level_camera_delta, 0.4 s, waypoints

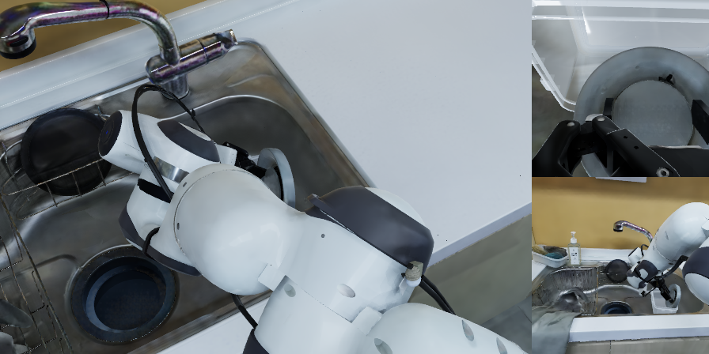R 5 967 668, 65 73 20, -30 0 95, 73. Camera 1153, 0 81 59, 100 0 0

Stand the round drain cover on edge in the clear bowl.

R499515500501500503460
